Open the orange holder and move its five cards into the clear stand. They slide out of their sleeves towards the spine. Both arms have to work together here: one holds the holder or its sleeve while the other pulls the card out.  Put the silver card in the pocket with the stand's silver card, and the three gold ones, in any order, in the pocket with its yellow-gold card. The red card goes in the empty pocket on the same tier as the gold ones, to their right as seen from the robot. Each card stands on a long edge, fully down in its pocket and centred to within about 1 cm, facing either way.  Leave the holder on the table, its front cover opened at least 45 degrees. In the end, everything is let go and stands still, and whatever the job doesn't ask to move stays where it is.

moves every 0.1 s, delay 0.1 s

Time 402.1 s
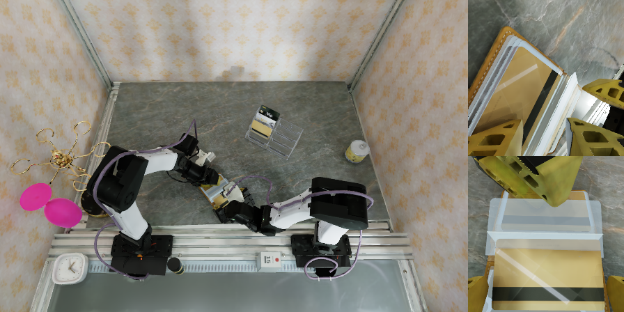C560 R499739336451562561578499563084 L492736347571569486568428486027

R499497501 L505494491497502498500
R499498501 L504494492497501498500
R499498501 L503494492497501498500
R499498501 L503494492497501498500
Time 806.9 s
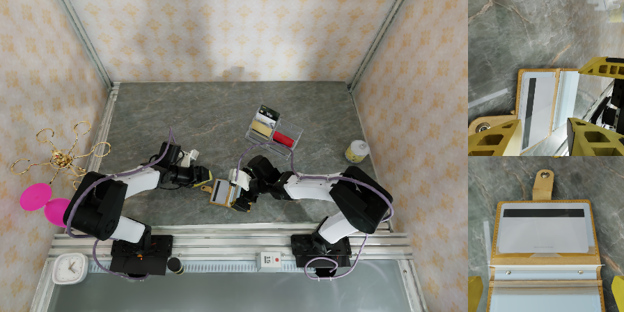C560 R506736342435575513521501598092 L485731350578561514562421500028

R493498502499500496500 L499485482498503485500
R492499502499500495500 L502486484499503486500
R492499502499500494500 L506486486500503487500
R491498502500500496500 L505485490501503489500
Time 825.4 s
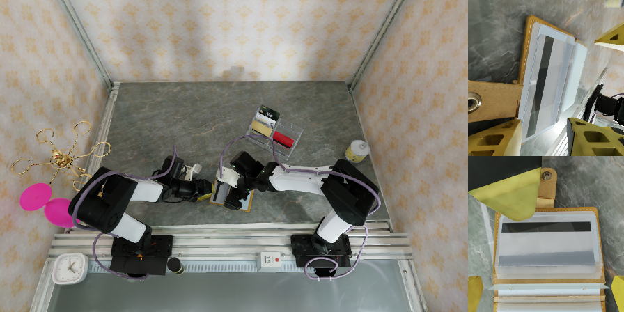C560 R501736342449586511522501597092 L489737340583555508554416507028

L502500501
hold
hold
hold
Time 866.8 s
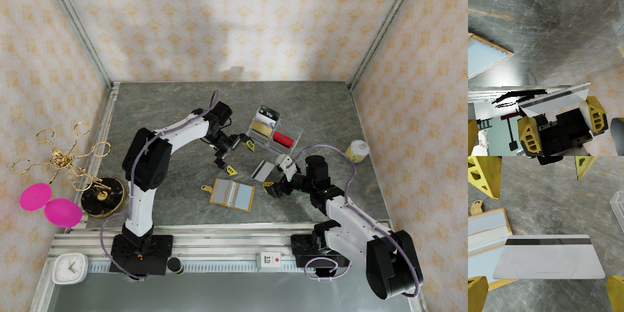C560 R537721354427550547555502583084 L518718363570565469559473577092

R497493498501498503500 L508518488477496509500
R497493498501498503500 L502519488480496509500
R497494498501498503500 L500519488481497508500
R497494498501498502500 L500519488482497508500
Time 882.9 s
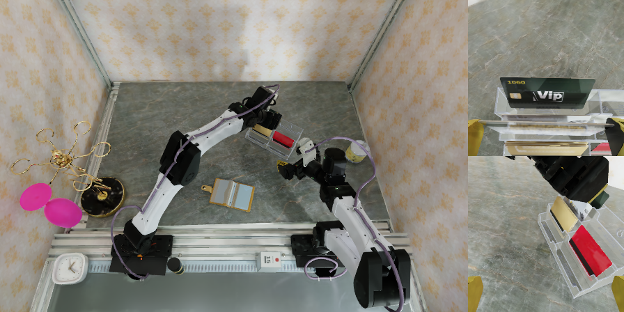C560 R553708368445541573579496561092 L537715415537570561586499449084

L502499500506499496490
L502496500506499495490
L502489500506499495490
L503481501506499494490
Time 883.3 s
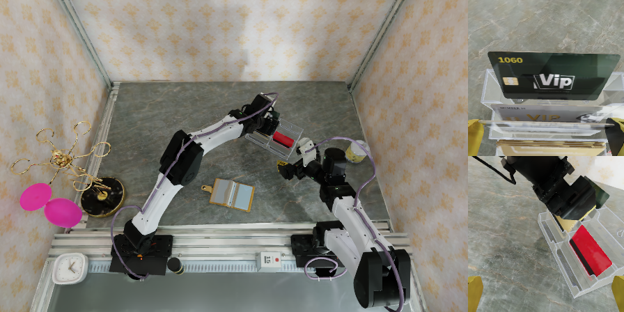C560 R553708368445541573579496561092 L536723415536570561586500449084

L502480500506499494490
L500483499506499495490
L499483497505499496490
L499483496503499497490
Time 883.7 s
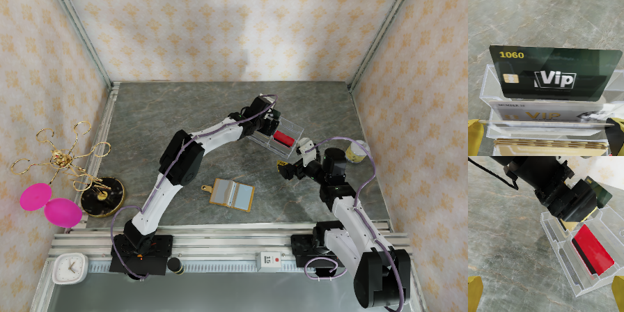C560 R553708368445541573579496561092 L537723416538567564586499450084

L499483496502500498490
L498484496
L499483495
L499483495
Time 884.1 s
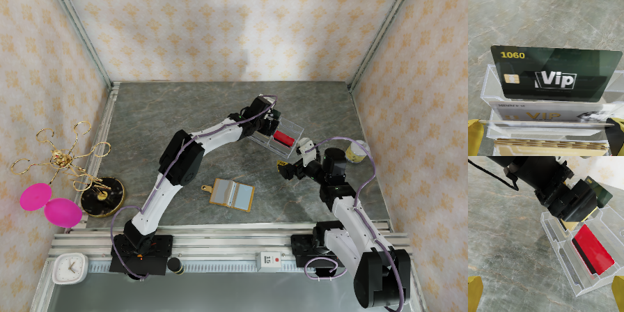C560 R553708368445541573579496561092 L537723416538566564587499450084

L498484496
L499484497
L501485498
L502488499
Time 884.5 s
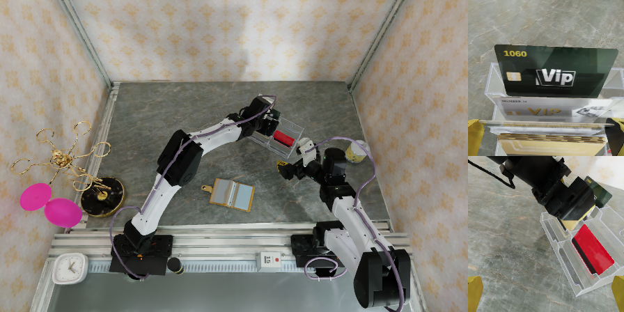C560 R553708368445541573579496561092 L536722416538566565587499450084

L501494499
hold
L501503499
L501503499
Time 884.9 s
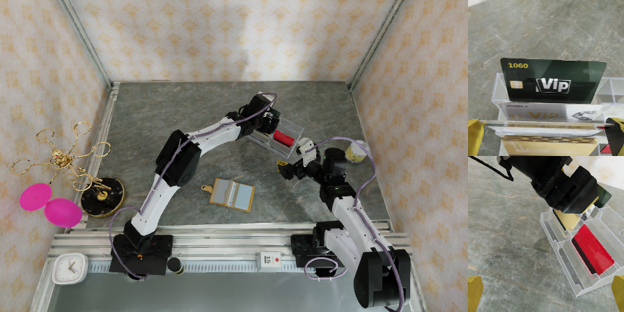C560 R553708368445541573579496561092 L537719415539565566586499450084

L501503499
L500503500
L500503500
L500503501
L499503501
L499503501
L500503500
L500503500
L500504500
L501505500
L501505500
L501506500
L502506500
L502507500
L502507500
L502507500
L502507500
L502507500
L502506500
L501506501
L501506501
L501506501
L501506501
L501506501
L500506501
L500506500
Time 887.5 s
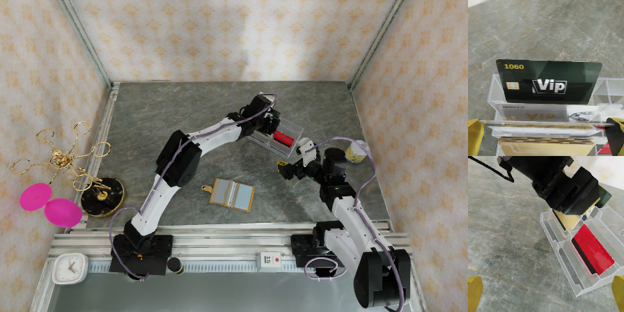C560 R553708368445541573579496561092 L537719415539564566586499450084

L500503500
hold
hold
hold
L500500500500500500514
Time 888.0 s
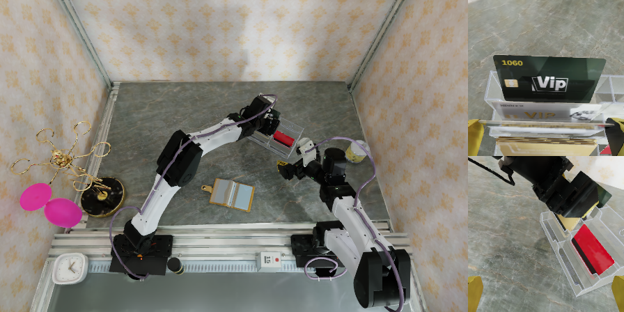C560 R553708368445541573579496561092 L537720415539565565586499450084

L500500500500500500509
L500500500500500500507
hold
hold
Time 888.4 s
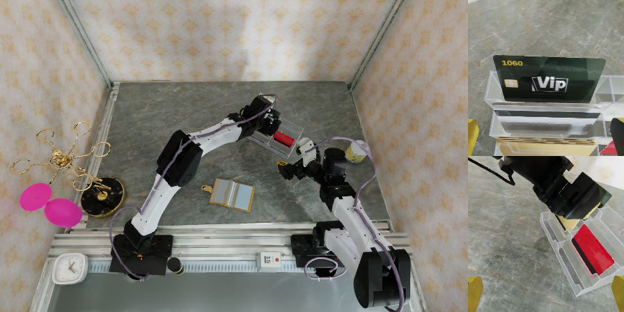C560 R553708368445541573579496561092 L537720415539565565586499450092

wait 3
L497495497
L496489493
L492480488
L489468483
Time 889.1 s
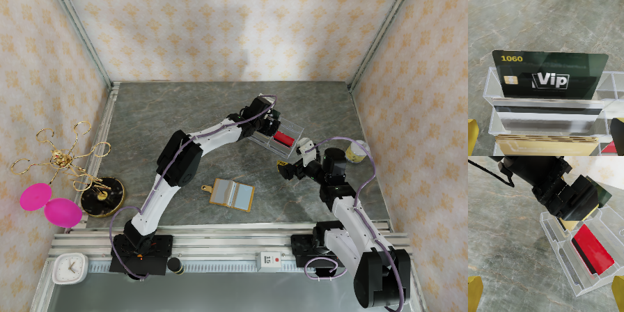C560 R553708368445541573579496561092 L537722415538566565586499450092

L488455481
L487444479503500497500
L486440480503499497500
L485443479503499498500
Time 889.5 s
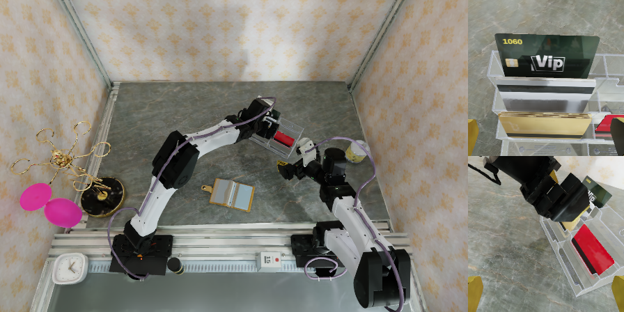C560 R553708368445541573579496561092 L534716409539566564586499449092

L483449478
L481455476
L480457475
L479456475
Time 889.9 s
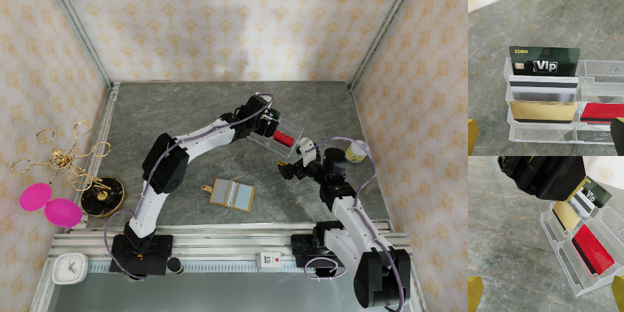C560 R553708368445541573579496561092 L532708405539565565586499450092

L483462481
L486469486
L489477490
L490483491
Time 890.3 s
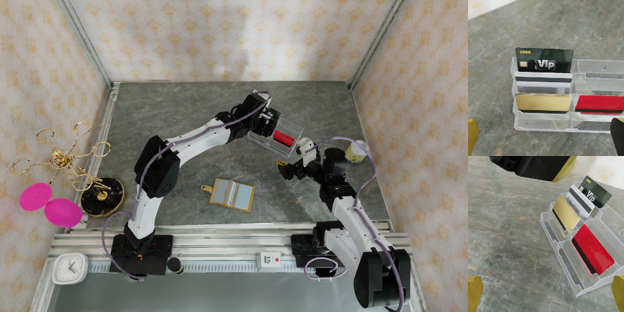C560 R553708368445541573579496561092 L530702402539564566586499450092

L490482492
L491481492
L492480493
L495483496
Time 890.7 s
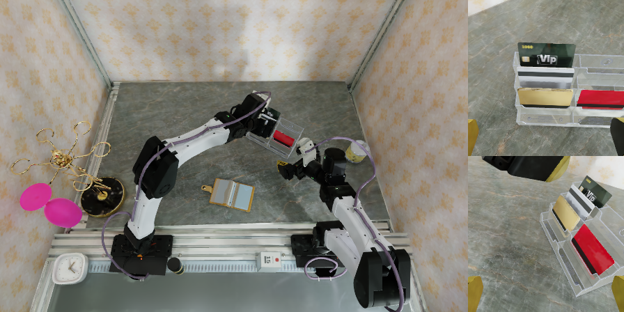C560 R553708368445541573579496561092 L529701400538566565587499450092

L498490498
hold
L501505500
L501505500
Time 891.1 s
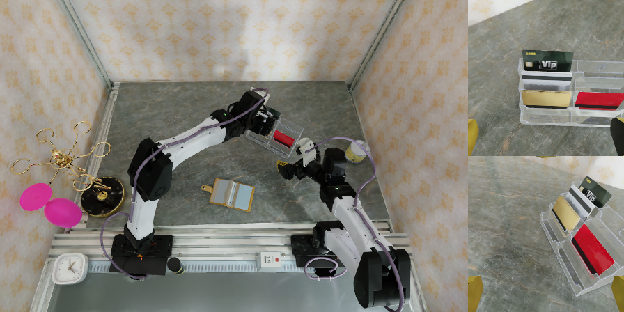C560 R553708368445541573579496561092 L528696400539564566587499450092

L501504501
L501504501
L501504501
L501503501
L501503501
L501503501
L501503501
L501503501
L501503501
L501503501
L501503501
L501503501
L501503501
L501503501
L501503501
L501503501
L501502501
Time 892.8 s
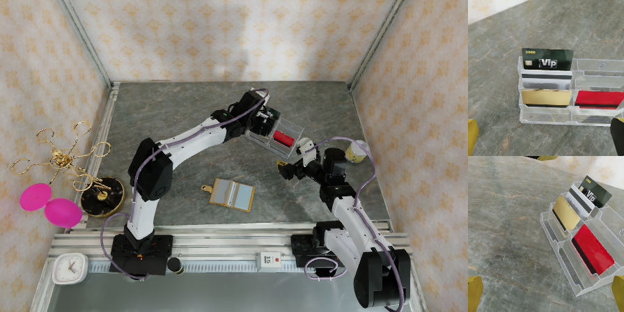C560 R553708368445541573579496561092 L528697399539564566587499450092

done
